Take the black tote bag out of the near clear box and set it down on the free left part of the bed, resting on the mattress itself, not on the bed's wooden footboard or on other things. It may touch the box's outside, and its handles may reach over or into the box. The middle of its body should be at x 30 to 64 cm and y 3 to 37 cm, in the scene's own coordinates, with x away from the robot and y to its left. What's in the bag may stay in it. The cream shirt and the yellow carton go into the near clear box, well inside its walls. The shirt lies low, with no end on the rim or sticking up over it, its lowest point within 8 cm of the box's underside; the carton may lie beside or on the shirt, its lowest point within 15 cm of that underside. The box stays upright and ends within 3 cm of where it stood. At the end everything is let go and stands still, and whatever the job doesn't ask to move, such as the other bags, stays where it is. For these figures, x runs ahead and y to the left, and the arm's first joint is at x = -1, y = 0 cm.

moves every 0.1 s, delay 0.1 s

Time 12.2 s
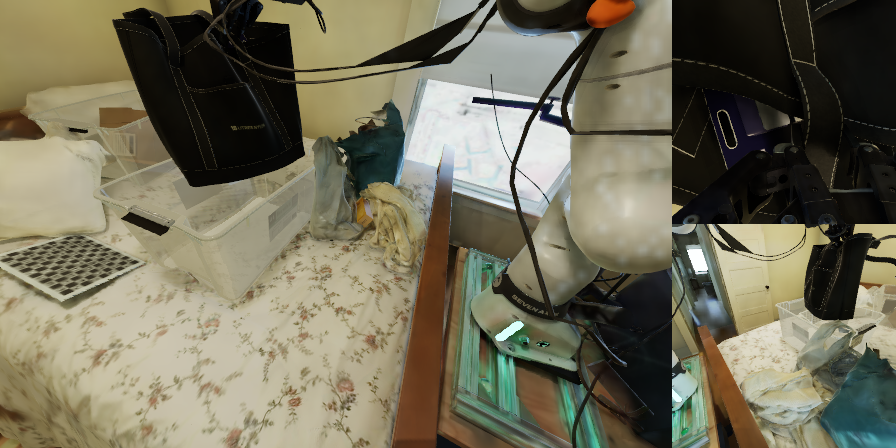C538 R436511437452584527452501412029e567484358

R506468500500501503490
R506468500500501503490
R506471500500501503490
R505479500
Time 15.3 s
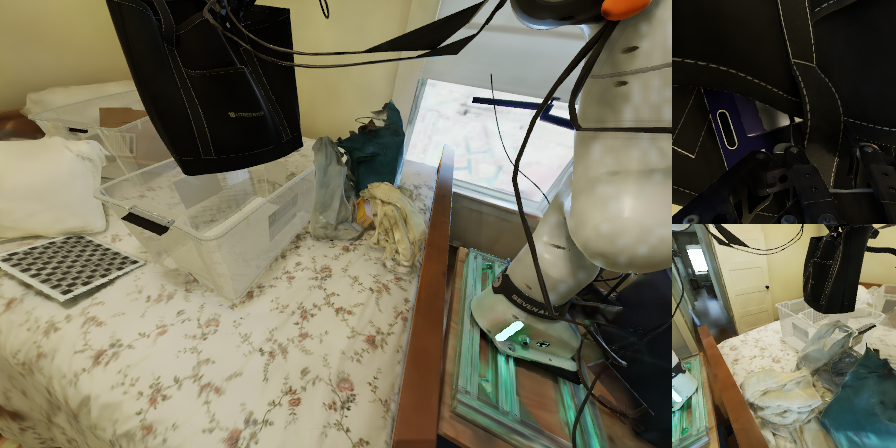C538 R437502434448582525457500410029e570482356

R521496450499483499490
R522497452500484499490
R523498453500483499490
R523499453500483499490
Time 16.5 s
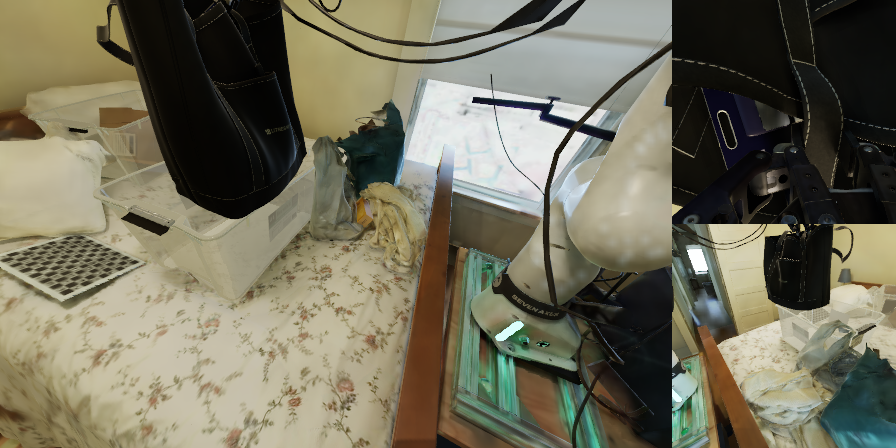C538 R450499394442581495510501401029e593468341

R534498461499482498490
R531499466498484498490
R533498465498483498490
R535498464498482498490
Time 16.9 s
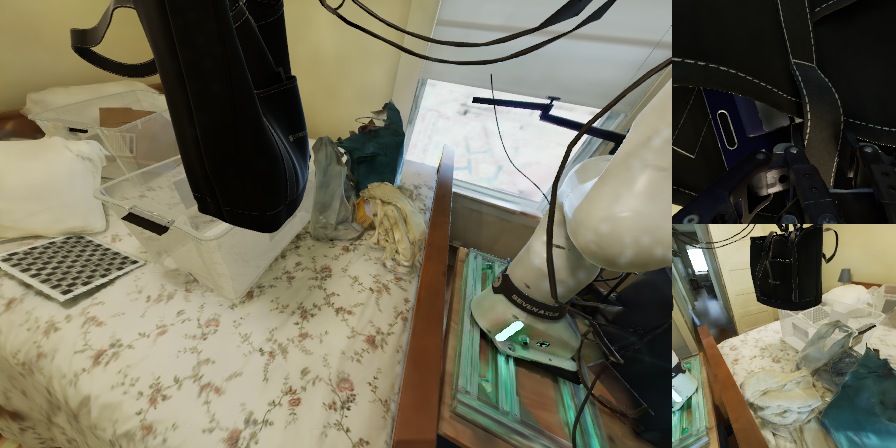C538 R458499383444582486527502404029e599467336

R533498468498483499490
R535497468498483499490
R537496467498482499490
R535496470498483498490
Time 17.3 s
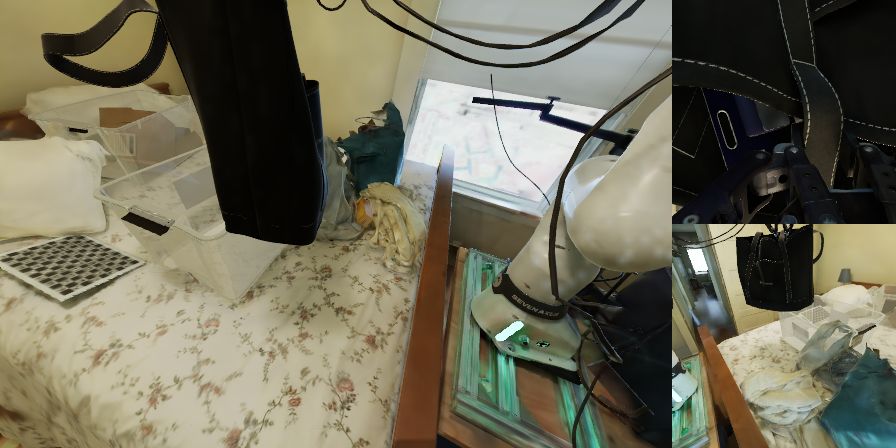C538 R465500374447582477542502409029e604466333

R536495467498483498490
R537495465498482499490
R534495467497483499490
R535497466497482499490
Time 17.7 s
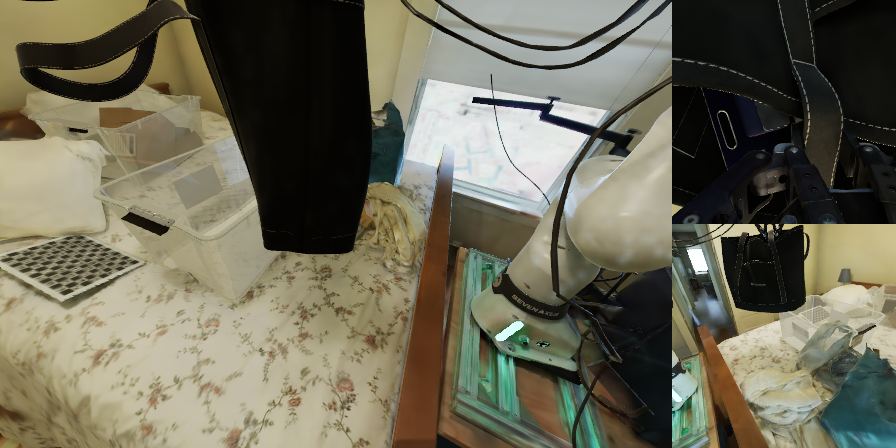C538 R475500363454583468560502420029e610466329

R536498465497480499490
R530498471497484499490
R530502470497482499490
R532505469497479499490
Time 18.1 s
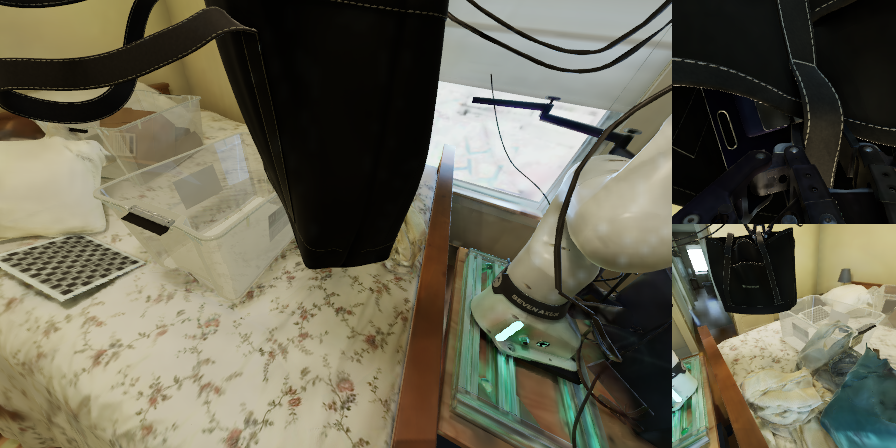C538 R483501354461583460574502432029e614466327

R533513467497476498490
R533519468497475498490
R524513477497482498490
R520518482497484499490
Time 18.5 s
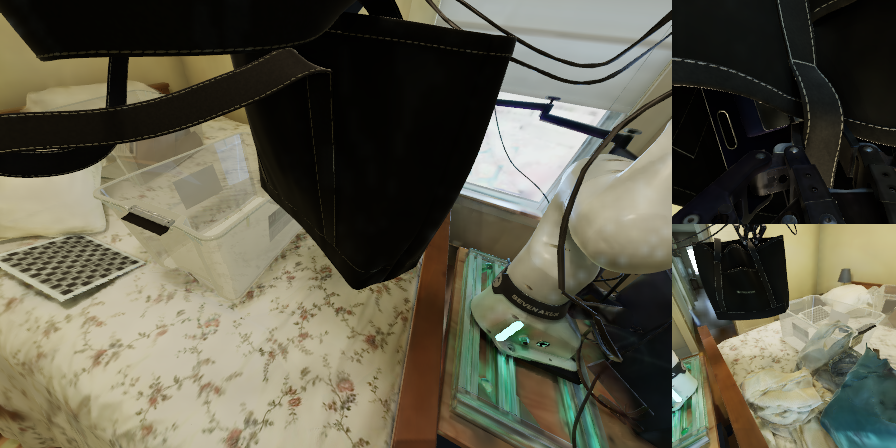C538 R491507345471583452587502451029e617466326

R519523484497485499490
R519528484497484498490
R517534487497484498490
R513537491497484498490
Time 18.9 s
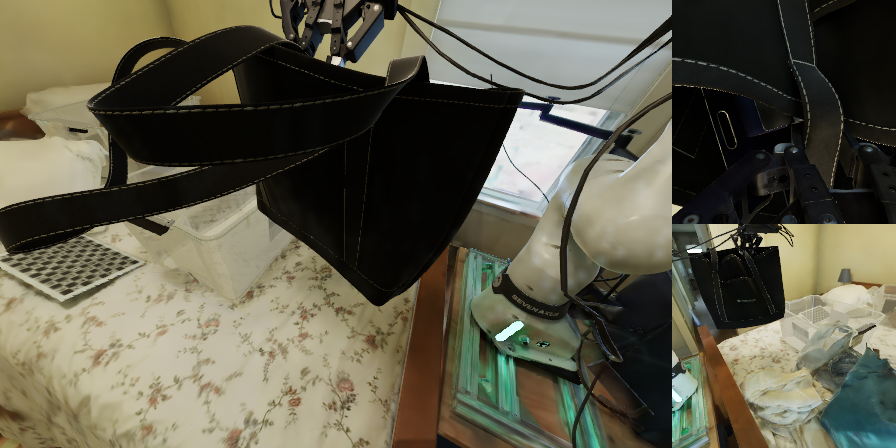C538 R495517340479583448594503466029e617466326

R509539495497485498490
R504528499498489498490
R500529501498490498490
R498532502499489498490
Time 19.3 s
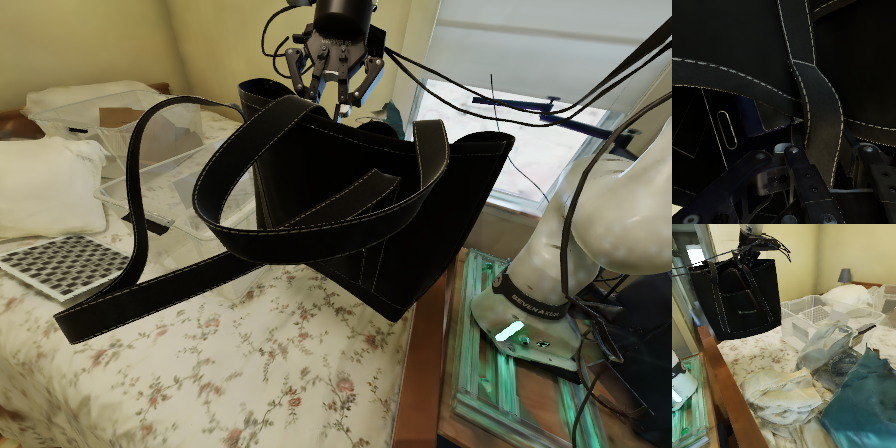C538 R498529338487582444598502480029e615466327

R498538502500487498490
R499529503500490498490
R498531502500490497490
R498533502500490498490
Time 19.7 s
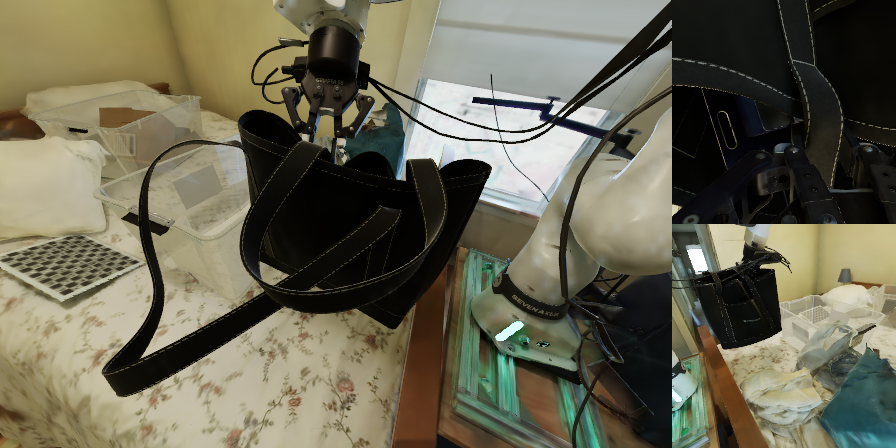C538 R498540337493582443600502491029e610466330

R498538501500489498490
R499529501500491497490
R498532500500495497490
R497534499501497497490
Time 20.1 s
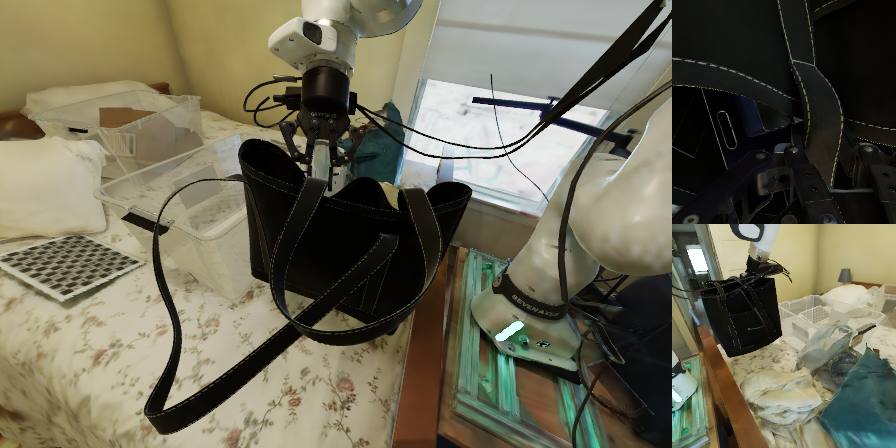C538 R497552337498582442600502500029e605466332

R497539498
R499529498
R498530496
R497532495
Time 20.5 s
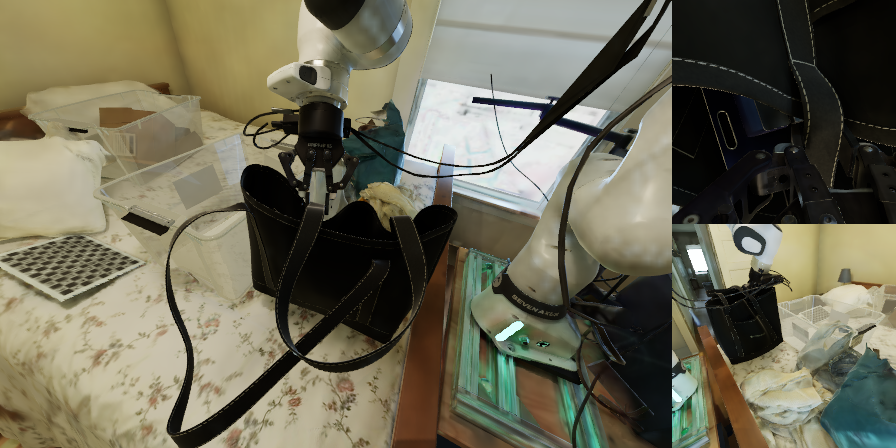C538 R497564336500583444600502502029e601466334

R496538493
R496528493
R492521483498500498490
R488511476497500498490
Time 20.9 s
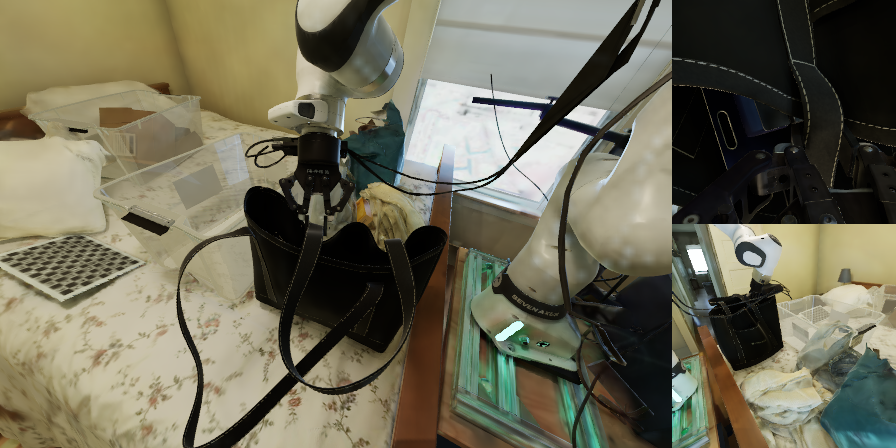C538 R496575335500583444600501502029e597467335

R486508474
R488506479
R489507482
R489507484
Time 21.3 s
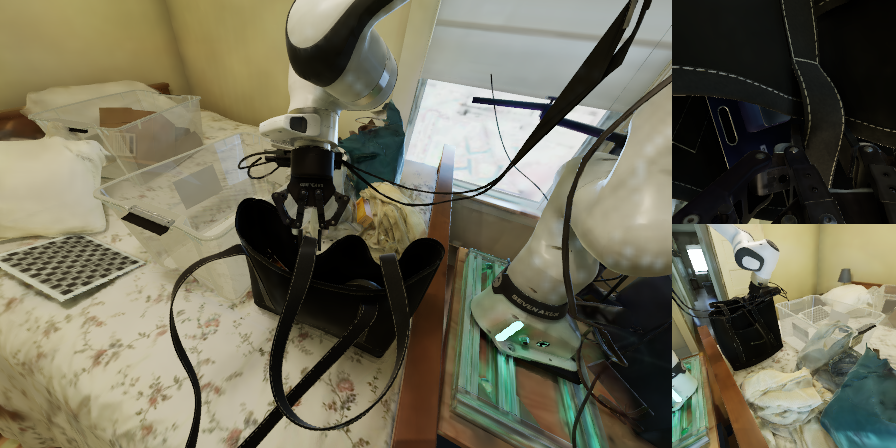C538 R494577330501583444600501503029e594467335

R489507485
R490507486
R490506487
R491506488
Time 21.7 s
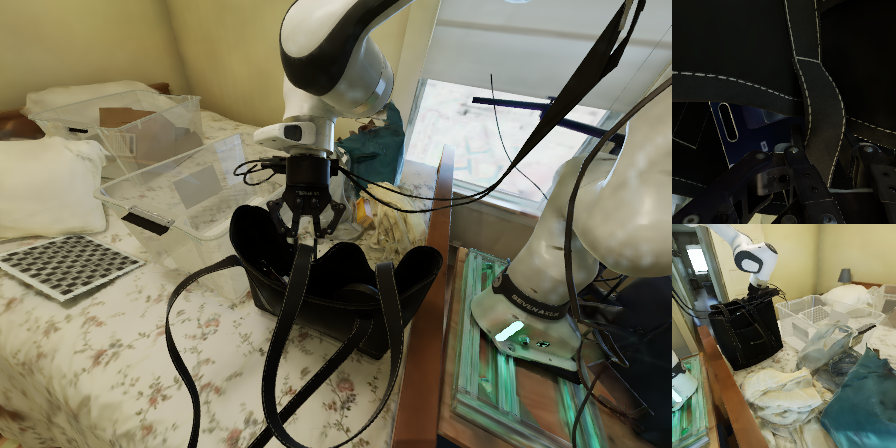C538 R493579326501582443600501503029e593468335

R491506489
R491506489
R492505490
R493504492
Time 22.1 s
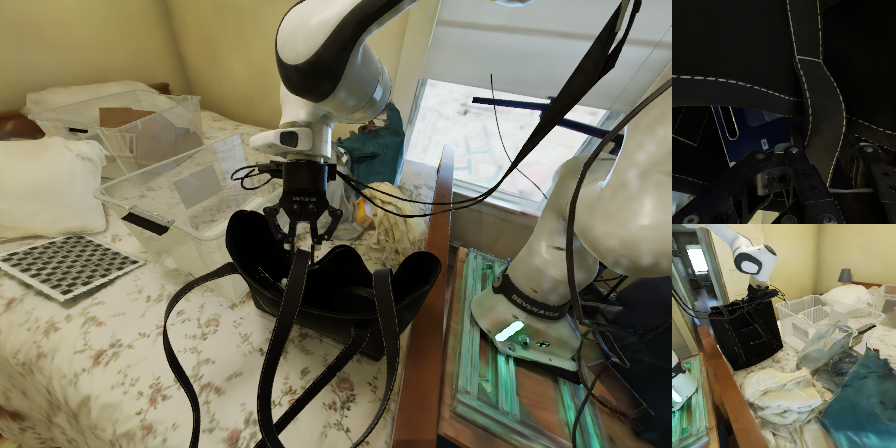C538 R491581324501582443600501503029e592468335

R493502494
R494502495
R494501496
R495501496
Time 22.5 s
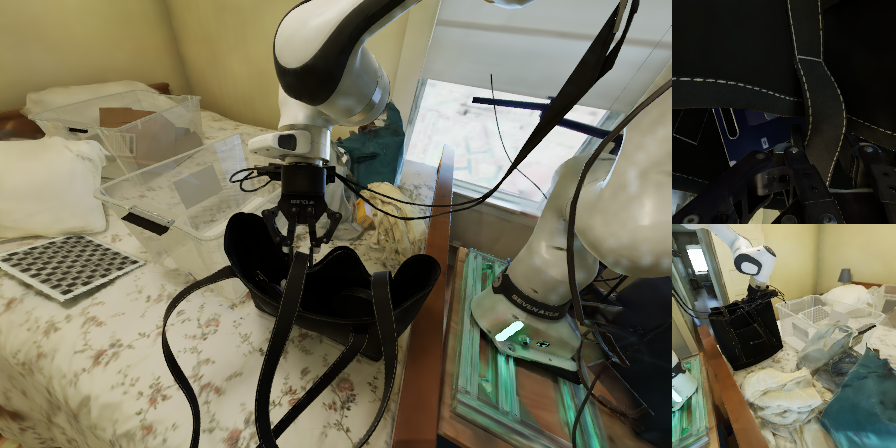C538 R491582323501582443600501503029e591468335

R495500497
R496500498
R498500498
hold
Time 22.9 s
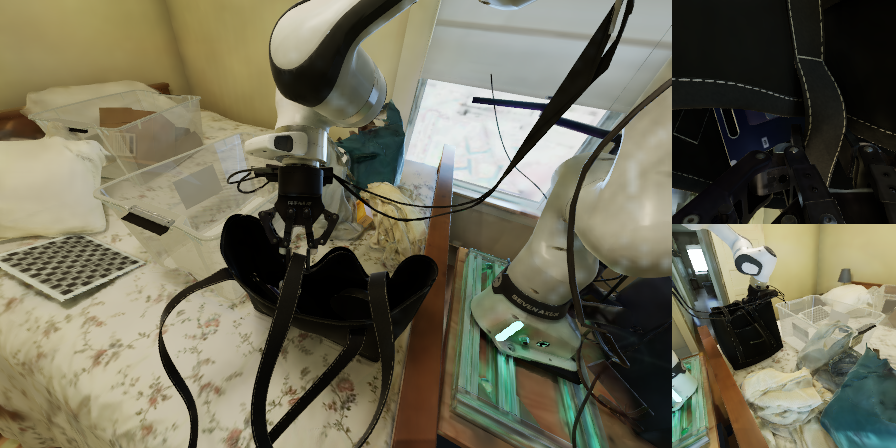C538 R490582322501582443600501502029e590469335

hold
R502499499
R502499499
R502499499
R502499499
R502499499
R502499499
R502499500
R503499500
R502498501500500500530
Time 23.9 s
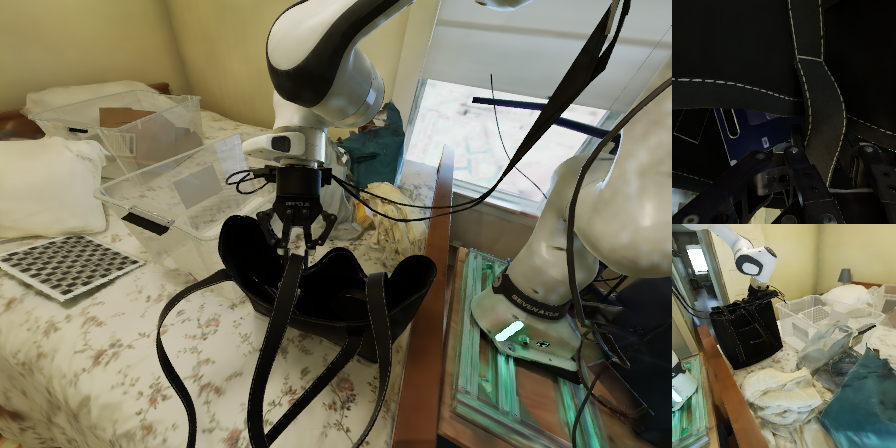C538 R489582322501582443600500502029e589469335

R502497502500500500530
R502492505500500500530
R502490510501500500521
R502475523502500500512
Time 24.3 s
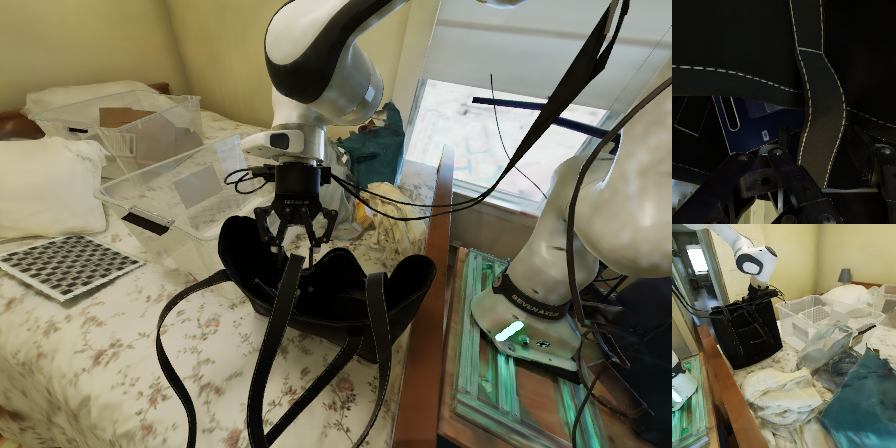C538 R489580321502581441600500502052e589469335

R502460536
R503448547503500500500
R503442552504500500500
R504461540504500500500
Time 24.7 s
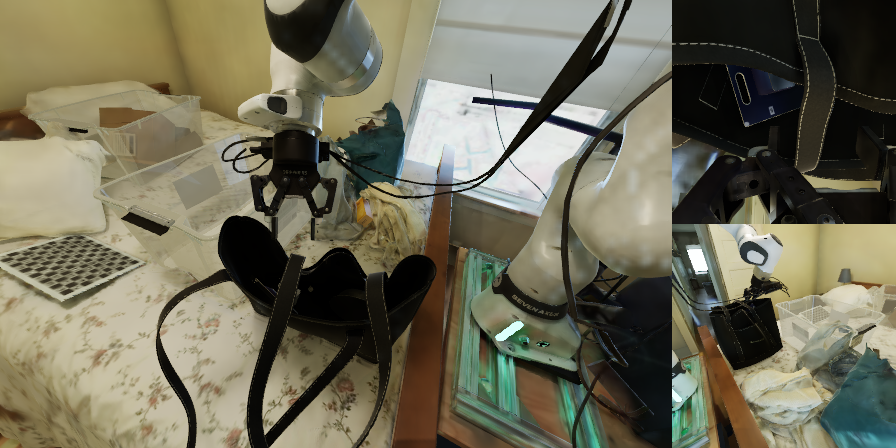C538 R488568329501580440600500502059e592468336

R505481526504500500500
R505500513504500499500
R506509508504499498500
R506510508504499498500
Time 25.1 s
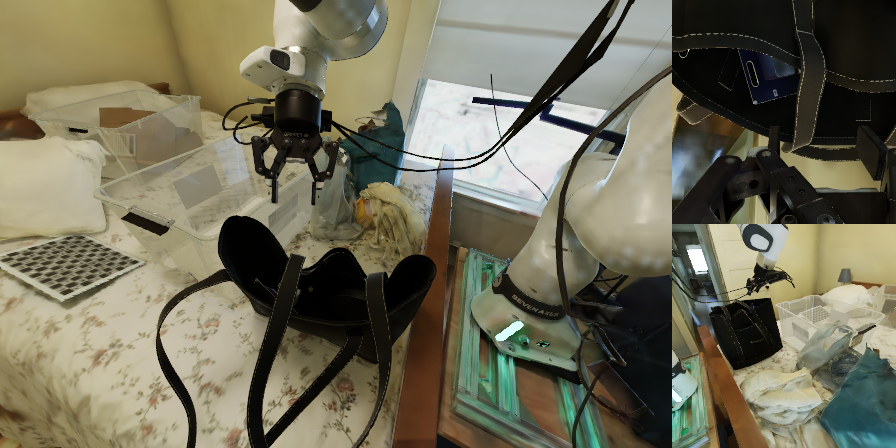C538 R487558335500580440600501501059e594468336

R505510508504499498500
R504508506
R502507504
R501505503
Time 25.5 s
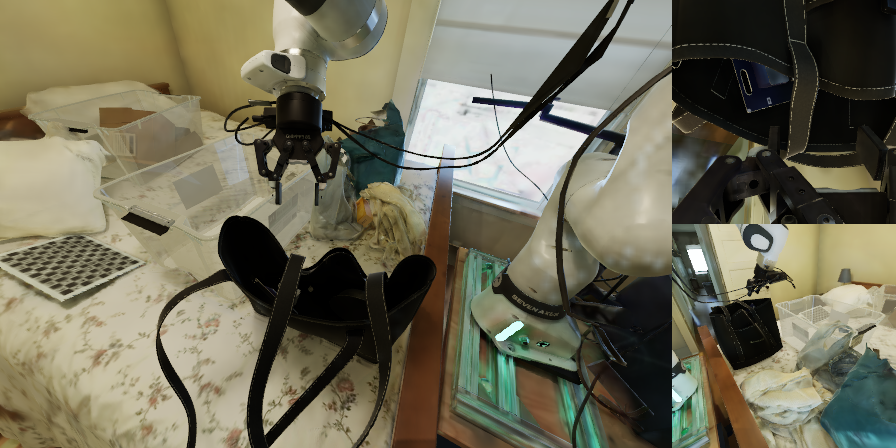C538 R488559336502582442600500503059e594468336

R500503502
R499502502
R498501501
R498500500
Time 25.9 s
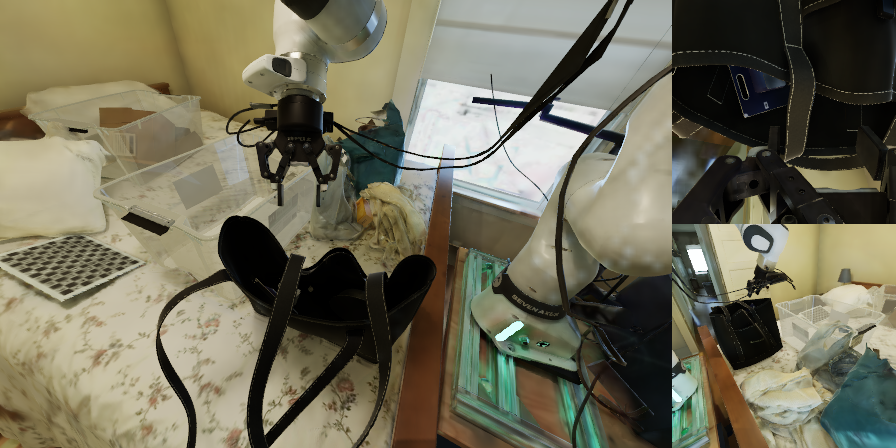C538 R489560337503582443600499503059e594468337

R498500500
hold
hold
hold
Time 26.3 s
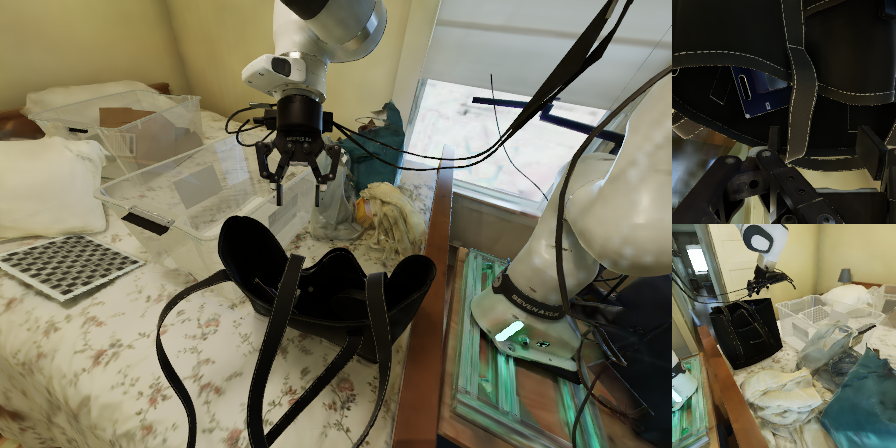C538 R489561337502582443600499502059e594468337

hold
hold
R509498511501508498500
R518496522502516496500
R527493531503522494500
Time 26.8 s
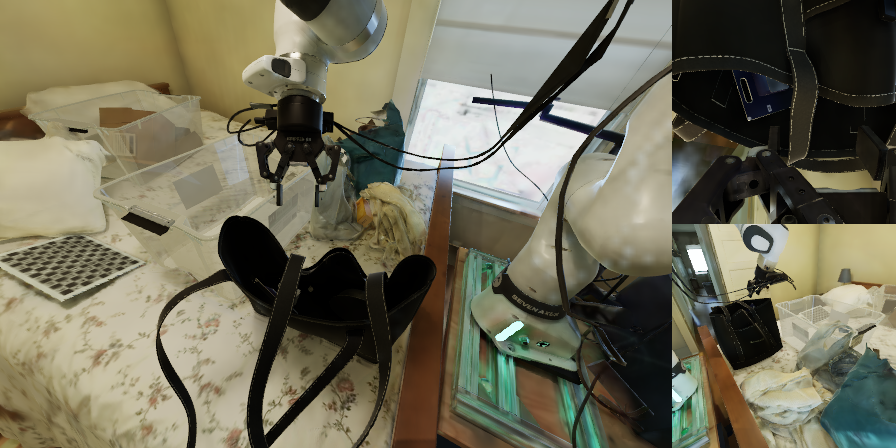C538 R489561338501582443600498499059e595467336

R533489535504525493500
R536488535504526493500
R536488534504526493500
R536489533504526493500
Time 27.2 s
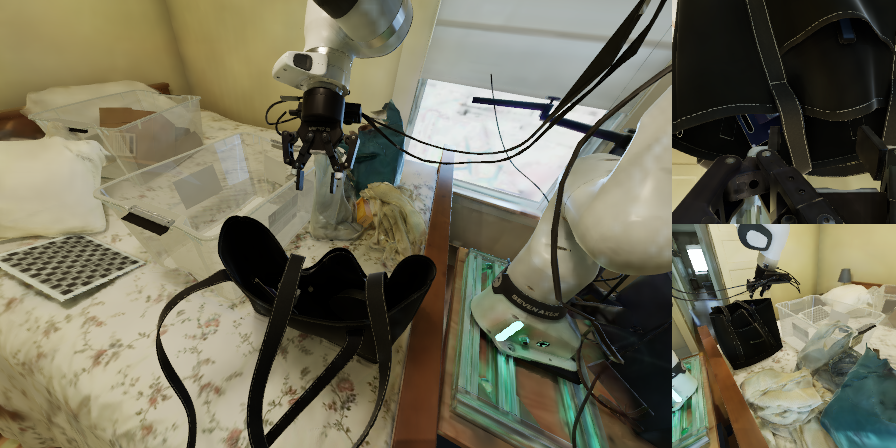C538 R496559350494584447596491475059e602466335

R535490532504526493500
R535491533504527493500
R535492533504527492500
R535493534504527492500
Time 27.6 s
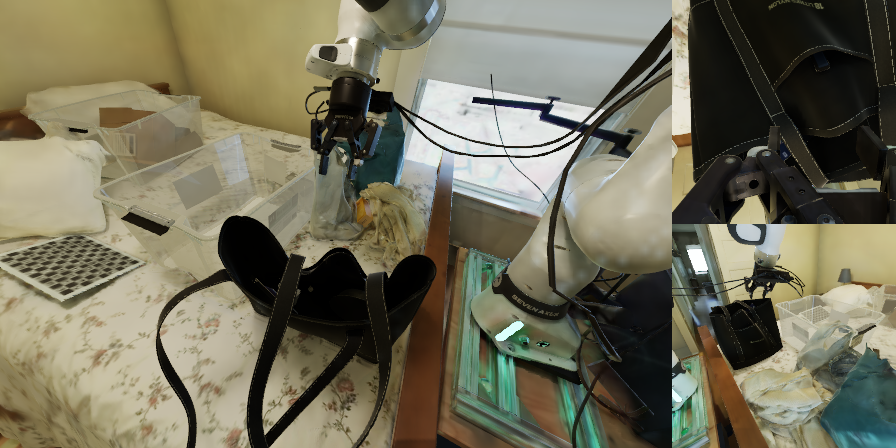C538 R506557361487587453585485450059e611466331

R535494535504526493500
R525495523503519495500
R525496523503518495500
R526497526503520494500
